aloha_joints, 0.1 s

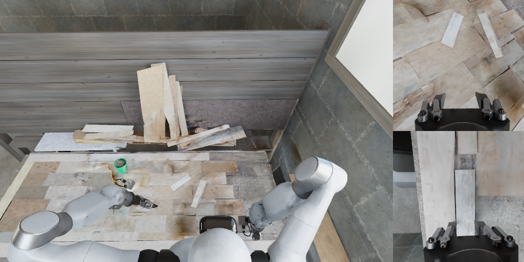R joints 69 64 -144 135 74 -28 -3, 227 -257 20, -1 -9 -100, 100 1 -1, 35. L joints -97 -24 164 -110 -95 22 26, 373 297 91, 20 -50 -84, -54 -77 33, 59. Camera -97 48 1228, 67 0 -74, 0 -100 0
[-1.697, -0.424, 2.865, -1.928, -1.652, 0.391, 0.451, 0.66, 1.206, 1.114, -2.516, 2.360, 1.286, -0.486, -0.050, 0.39]

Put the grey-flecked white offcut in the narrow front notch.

[-1.697, -0.424, 2.865, -1.928, -1.652, 0.391, 0.451, 0.67, 1.188, 1.116, -2.477, 2.363, 1.305, -0.496, -0.044, 0.32]
